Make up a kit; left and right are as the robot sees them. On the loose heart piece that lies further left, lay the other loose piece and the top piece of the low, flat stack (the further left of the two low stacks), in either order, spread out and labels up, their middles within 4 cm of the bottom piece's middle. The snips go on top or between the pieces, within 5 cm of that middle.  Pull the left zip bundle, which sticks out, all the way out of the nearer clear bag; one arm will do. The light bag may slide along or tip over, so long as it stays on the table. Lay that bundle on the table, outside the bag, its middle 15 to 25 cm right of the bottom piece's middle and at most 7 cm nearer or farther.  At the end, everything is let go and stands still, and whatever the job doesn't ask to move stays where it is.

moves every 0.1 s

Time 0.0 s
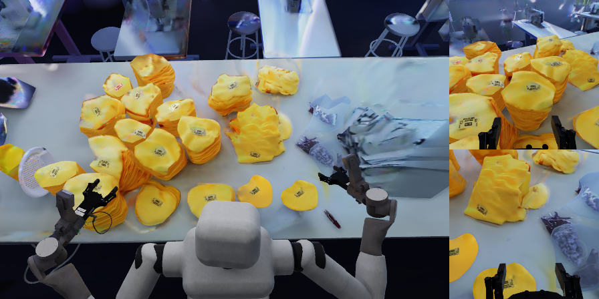C561 R609767371467561572591501542070e617756250 L394731342536525590593501462070e409748220

R493511507502492500500 L509522504497508501500
R487522514505485499500 L518545508494516501500
R485530517504483499500 L522556510491518500495
R484529517504482499500 L522556510490518501495
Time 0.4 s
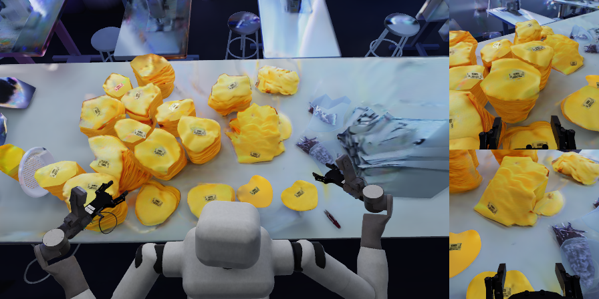C561 R603775377453557568580496559070e620754254 L401747345553533578583500444068e403745223

R484528517505482499500 L522553510489518503494e467475515
R485528516504482499500 L521551510487517503500e465473520
R486525513503482498500 L520550508486516504500
R488521511504482497500 L520547508486515505500
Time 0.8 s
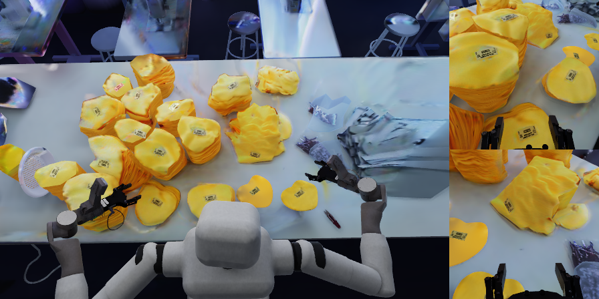C561 R597785382438554557562489578070e626748265 L409767349566548557568494427063e390736232

R488518507504482496500 L518542507485514506495
R489517504503482495500 L517539507485513507495
R490514503503482495500e511471534 L515535506484512507494
R491512502503482494500e506481533 L515532505484512507500
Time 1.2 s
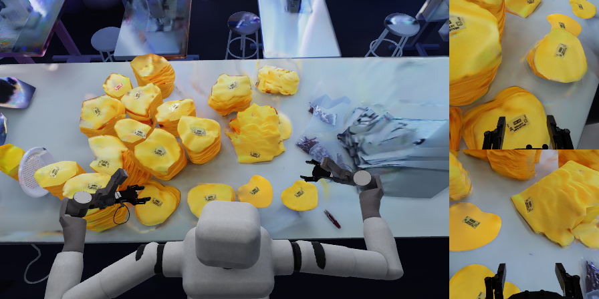C561 R592793383428555541538482591070e630742277 L416781351568565533555484418057e379730248

R494512500502483493495 L513527504484511508500
R490507502503483494495 L511525503483510509500
R488504503505483495494 L509521502483509509495
R488503502505482495500e492509525 L507518501483508510495e490490546
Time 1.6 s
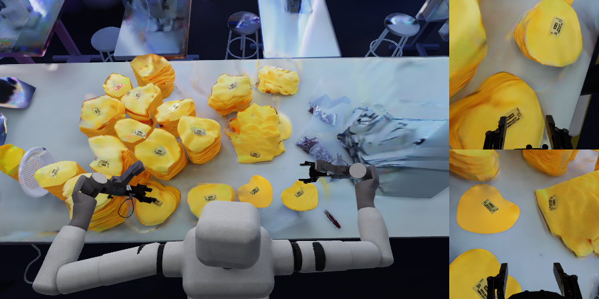C561 R588797382425562524512477597064e628745287 L420791352561579507547471416053e373724266

R489505499504483495500e497495525 L504513499483508510494
R491505498503483494500 L503508499484508510500
R492505496503482493500 L500505499487506509500
R493503497503482492500 L499503497489506508500
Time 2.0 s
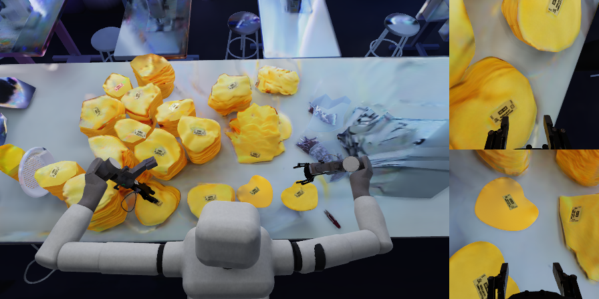C561 R584801380426566509488474596064e628742296 L421794351551585486544461419049e373720281

R494503496503483492493 L494499492490507510495
R494502496504483492493 L488494488490509513495
R493503494503483492494 L482492482497513513494e509454511
R492503494503482492500 L480495477503516511500
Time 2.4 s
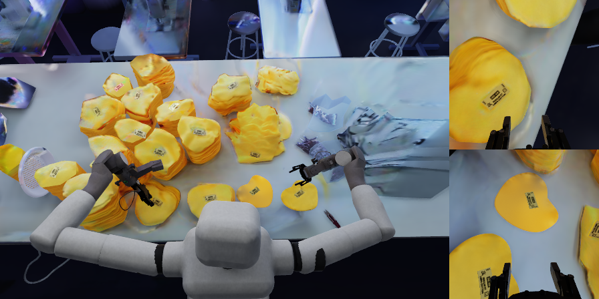C561 R581803376435575492459474588056e627733305 L417793345532590472537460416043e376704289

R492503494503482492500 L487500478508514506495
R492502494503482492500 L493502483510511501500
R491503492503482492494 L498505487512509498500e501493468
R491503492503482492494 L498507489513509497500e508472474
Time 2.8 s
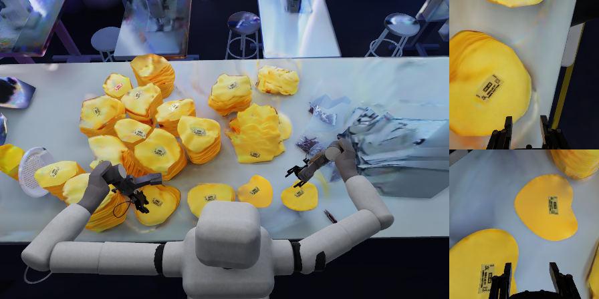C561 R578805374446582481439477576054e625727312 L414795339527594479524473407039e375703279

R491503492503482493494 L495511485514509497495
R491503492503482492500 L496515483515508496495
R491504491503482492500 L499519482516507494495
R490504491502481493500 L500521483516507492500
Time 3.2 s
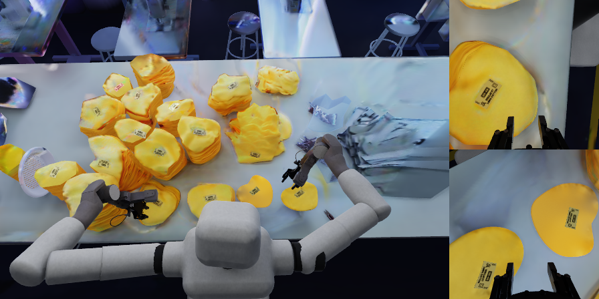C561 R574807370463588471418484554048e621723318 L413801334534594501508498400033e379690269

R491504491502482493495 L501524483515506491495e504499483
R492504492503482492495 L502526484515505490500e499507488
R491504491503482492494 L502516490508502494500
R491504491502482492500 L499507494
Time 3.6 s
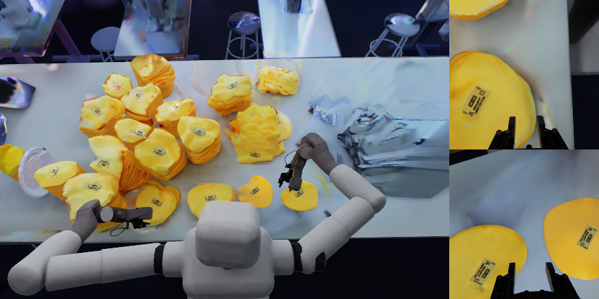C561 R571810366482592466405493532042e618721323 L413809330544589512503512401029e380691265

R491504491502482493500e486487515
R491505492502481493500
R495502495502489495500
R497500498501496498500 Le499504495
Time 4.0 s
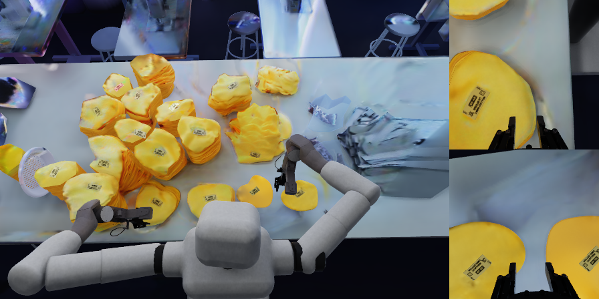C561 R568811364495594466401500513041e614718328 L413809330544589512503512401029e380691265

Le499504495
hold
hold
hold
R502512499500497500500 L501510499503497499500
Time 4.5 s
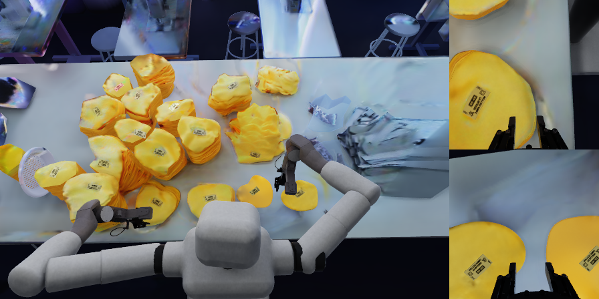C561 R569812364496594467401500512041e614718328 L413809330544589514504514401029e379692264

R503525497500494500500 L502520498506494498500
R502531494499494500500 L504526493506493498500
R501531494499494500500e491509508 L504527492506493498500
R500522496499497501500e491501508 L504521493503496498500
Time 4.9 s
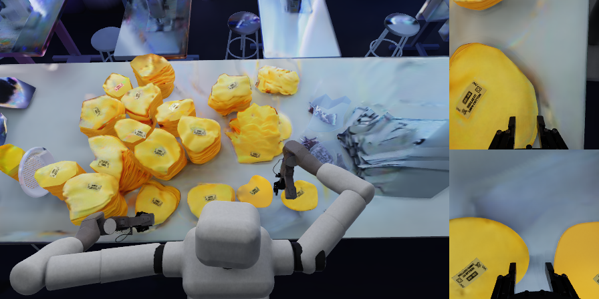C561 R569822363498594467400500504041e612722330 L413817330544586527513523404029e378694265

R502514497 L503514494
R502507501 L501508498
R500507500 L501507498
R499504500e495497504 L500505498
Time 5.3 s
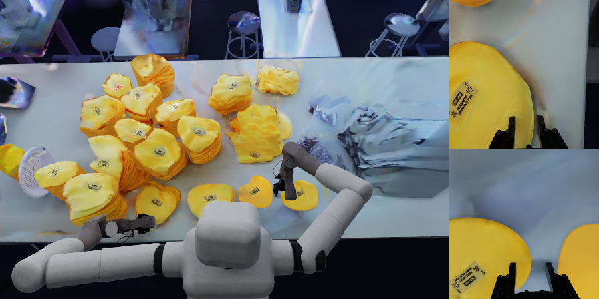C561 R570825363498594466400499503041e611722331 L414821329545585527514524404029e377697266

R500504498e496496504 L500503498
R501504497 L500502498
R501504497 L500502498
R501504497 L500502498
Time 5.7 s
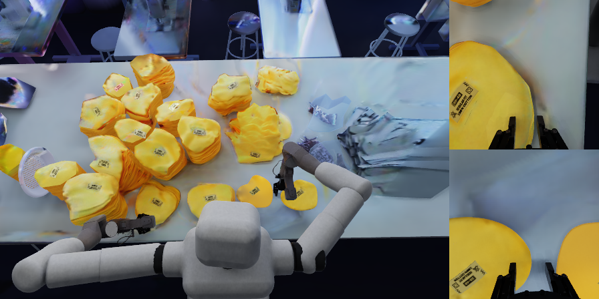C561 R570825363498594466400499503041e610721332 L414822329545585527514524404029e377697266

R501504497 L500502498
R501504497 L500501498
R501504497 L500501498
R501504497 L500501498
R501504497 L500501498
R501504497 L500501498
R501504497 L500501498
R501504497 L500501498
R501503497499500499460 L500502498499500500471
R501503497499500499460 L500502498499500500471
R499503497499500500472 L500502499500500500484
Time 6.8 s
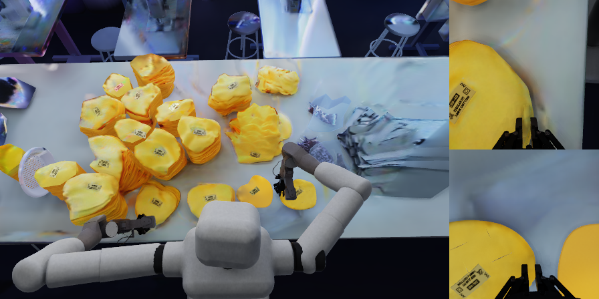C561 R570826362499594466400500503009e609721332 L414822329545585527514523404011e377698267

R500502499500500500492 L500501500500500500490
R500502499500500500493 L500501500500500500490
R500502499500500500493e497496502 L500500501500500500490
R500502499e497496502
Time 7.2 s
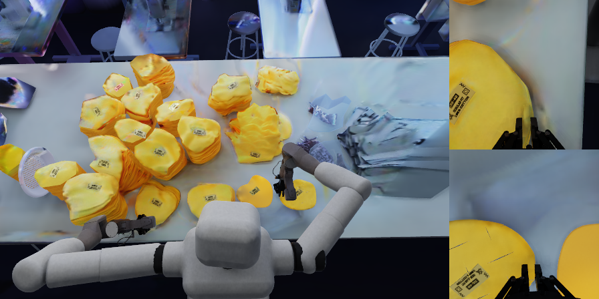C561 R569826363498594466400499503009e609720332 L414823329545585527514523404011e377698267

R501502499
R501502499
R501501499
hold
R501502499
R501502499
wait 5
R501501499
R497488499500503500493 L502489502500498500491
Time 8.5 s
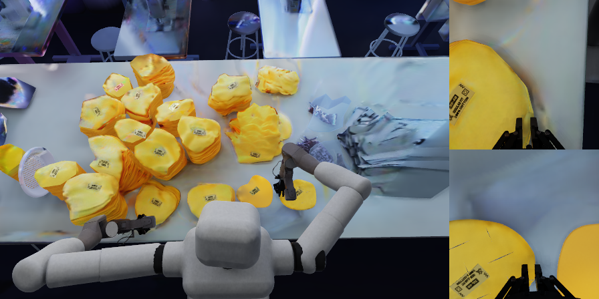C561 R569826362498594466400500504009e609719332 L414822329545585527514523404011e377697266

R493475500500505500493 L505478504500496500491
R491467504500506500493 L508470506500495500491
R490465506501506499493 L509468506499494500491
R486465506501508499493 L509465507498493499491
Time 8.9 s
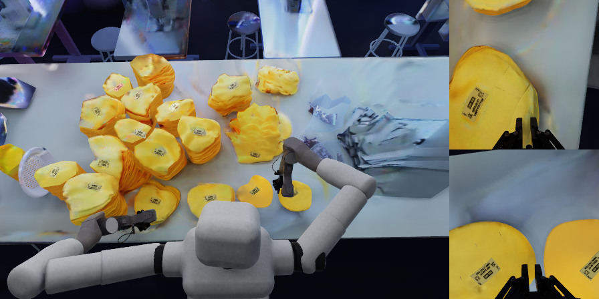C561 R565814362495594465401500514009e610712331 L416811331542586529523521405010e381690261

R480464506501509500493 L510464508498493499491
R476466507501511500493 L509465509498493499491
R473468507501512500493 L510467509498493499491
R469484507501510500493 L512464514499492498491
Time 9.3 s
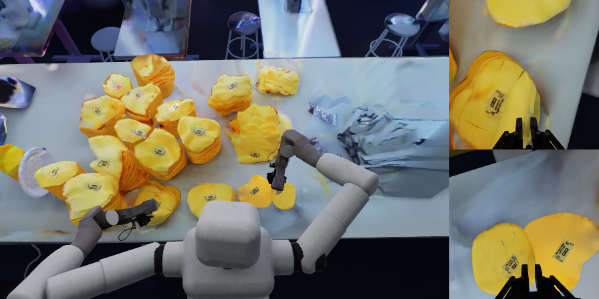C561 R555802365490594467405500530009e607706332 L419798333539587528534515407010e385690250

R465500508501507500493e479493514 L516459520500491496491
R464513506500504500493e474501518 L517459523500491496491
R468520505500503499493 L516462521498492497491
R468524504500503500493 L517466520498495497491
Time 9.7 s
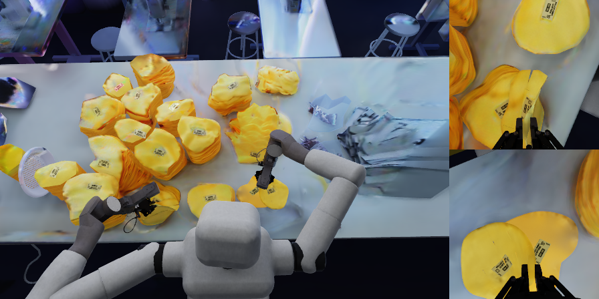C561 R542807368487594469407500538009e598707339 L425783341540586530548509413010e384701244

R466524504500503500493 L517468520498496497491
R467523504 L518471520498497497491
R466523504499502500493 L519472522498498497491
R469520505 L520475523499499497491
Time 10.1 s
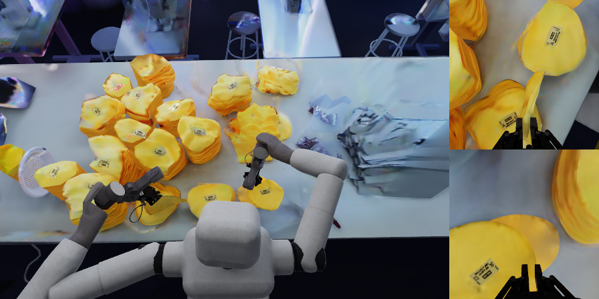C561 R529817371486594469409500541009e588712345 L433772348542586528553502415010e379706252

R472518504500502500493 L520477523499500498491
R475514504 L512487514
R478512502 L506494506
R486506502
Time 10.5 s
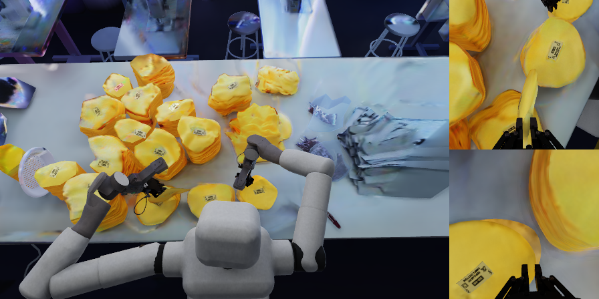C561 R521823372486594469409501542009e581717348 L437767353543586528553501415010e375710260

R494502500
R498499501
R499499501
R499499501
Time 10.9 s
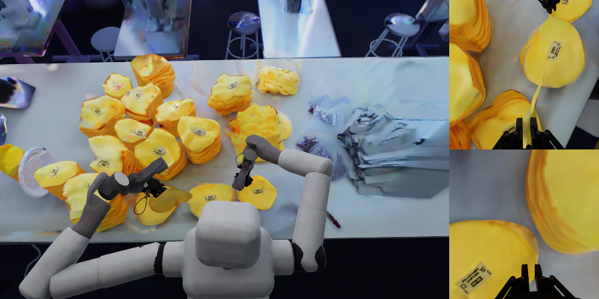C561 R520823373486594469409501542009e580718348 L437767353543586528553501415010e375710260

R499498500
hold
hold
hold
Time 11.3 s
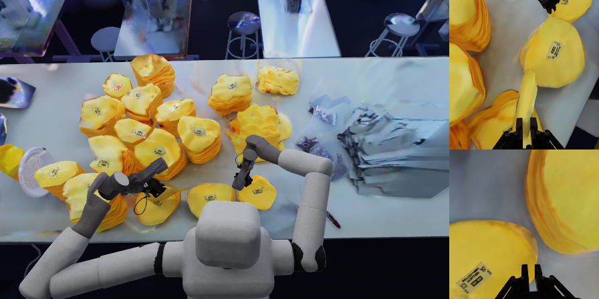C561 R520823373486594469409500542009e580718348 L437767353543586528553501415010e375710260

hold
R500499500500500500523 L514490513499502499491
R500498500500500500523 L527480526498503498491
R500495500500500500518 L539475537500506498491
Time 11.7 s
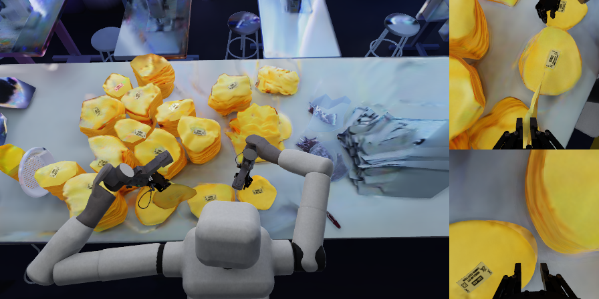C561 R520822373486594469409500542027e580717348 L442764357544586525551498414010e373716270

R500493501 L545476540501508498491
R507477500500501501508 L546480536501509498491
R514461500500502501508 L542485530501508500491
R525466498501510501508 L542489530502507503491
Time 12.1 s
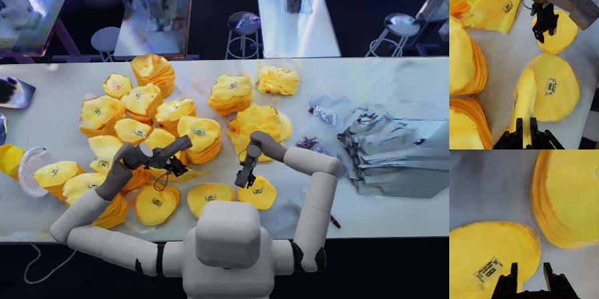C561 R523812372484594469411500545037e587712345 L462757371548585519540498408010e378721302

R532480493501517501500 L548491533502507503491
R538494488499519500500 L553496531502506503491
R536499488500519501500 L554500529502504503491
R535502487500519501500 L555505525501502503491
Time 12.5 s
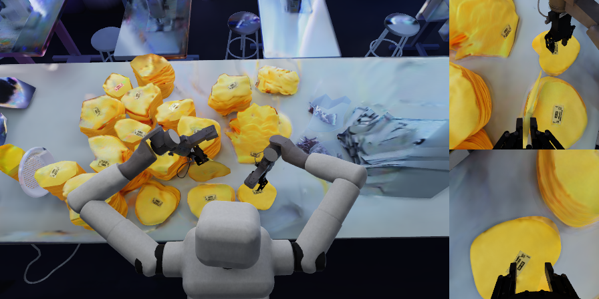C561 R537809367475594475426499567040e604708335 L485756381547586518534501406010e390713323

R536502486499519501500e546510466 L556508525501501503491
R536501487500519501500e545515462 L556513523501499503492
R534501487500520502500 L555517522500497502492
R533502487499520502500 L552521521499497502492
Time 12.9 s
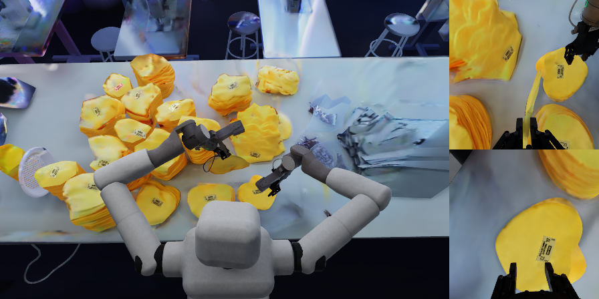C561 R551810362468593483447498585040e620712319 L507761390544587519536503407010e408710338

R535502487499520501500 L551523520498496501492
R535502487500519501500e530518450 L546524518498496500492
R534501487500519501500e527521447 L542523517498497500492e543500517
R533502487500520502500 L527530503e525501509
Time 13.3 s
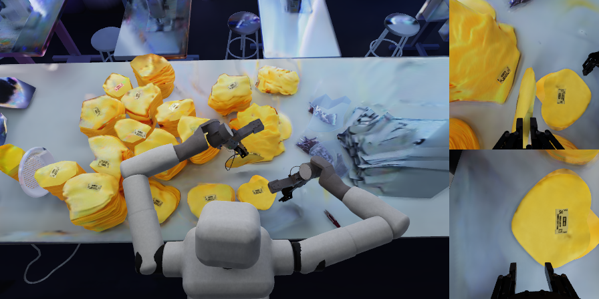C561 R564810357464593492472498596040e630717300 L526770395544588519540500408009e425713346

R534502487500520502500 L512537491
R534502487500520502500 L509539476
R534502487500520501500 L514535467
R534502487499520501500 L517531463e505507502
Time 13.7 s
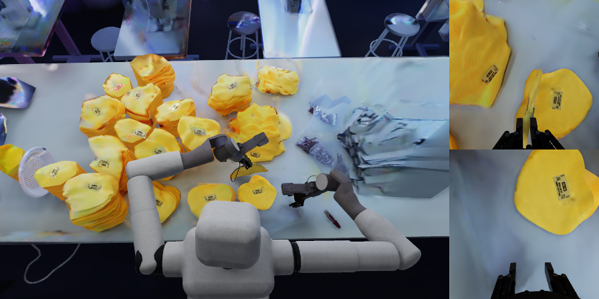C561 R578811351462592502500497600040e633723279 L531784386543588520541500409009e427719347

R534502488499520501500 L518529461e508502502
R535501489500520501500 L515530464
R535501488500520501500 L515530465
R535502488500520501500e493497461 L514532466
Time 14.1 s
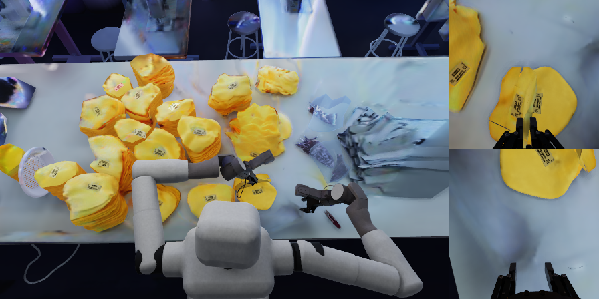C561 R590811347462592512524498597040e631727263 L536794374543588520541501409009e430722348

R535502487500520501500e493492466 L514532468
R536504484499519501500 L513532470
R536504484499520501500 L512532471
R537503487500520500500 L512532472
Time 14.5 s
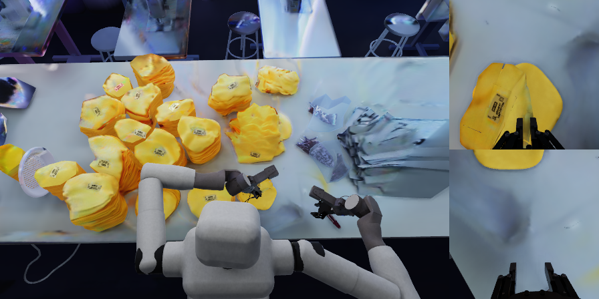C561 R605812341466591523553498585040e627726249 L542807361543588520541500409009e436731348

R537502487500520501500e491488477 L512532472
R536502487499520501500e493484482 L511528474
R538505484498519500500 L510526476e511528494
R537504485499520500500 L509521479e509528493
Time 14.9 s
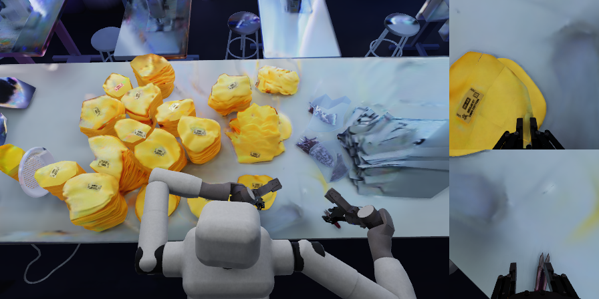C561 R619813336472590532574499567040e623722241 L546818352543588520540501408009e441739347

R537503486500520501500 L508519480
R523503489499511500500 L505510490
R510504490497503499500 L501505497
R501501497 L500501502
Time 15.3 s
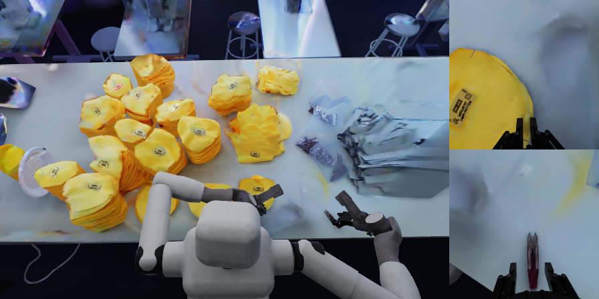C561 R626813332476590535583500556040e622716240 L547821347543588519540500408009e442744345

L500500502
hold
hold
hold
R501509502 L499499500500500500522
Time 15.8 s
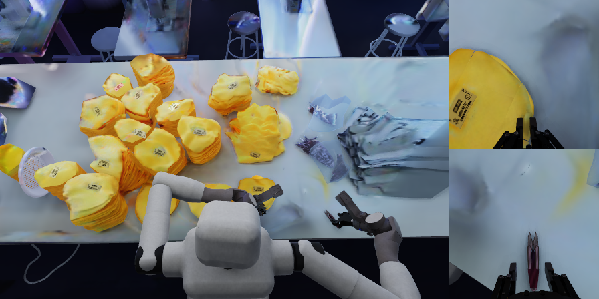C561 R627814332476591535583500556040e623716240 L547821348543588519540500408010e443744345

R502518504 L499498500500500500522
R502522504500499500500 L500495500500500500517
R502522504e510494521 L500493500
R501517502e508491519 L495475499
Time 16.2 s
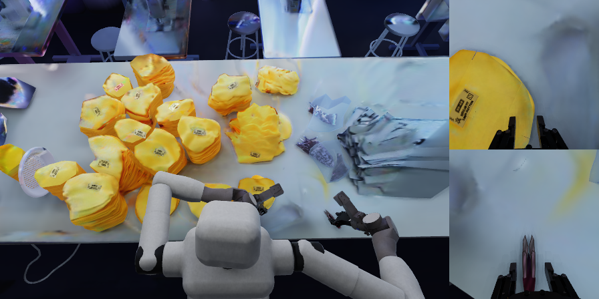C561 R627820335476590536583499556040e626716245 L547820348543588519540501409029e442743345

R501515497 L489459499e484493500
R501510498 L480450503e472490499
R500507499 L473453502500501498500
R499504499 L459460505501502497500
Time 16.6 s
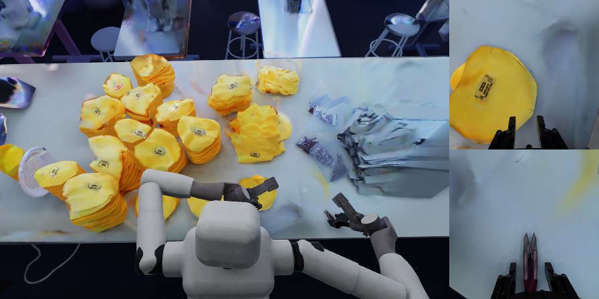C561 R628825334476591535583500557040e627715249 L537802348544588518539500408029e430738345

Re502493506 L450465507502502497500
Re502492506 L443470508502502497500
L442471507502502497500
L439473508502501497500
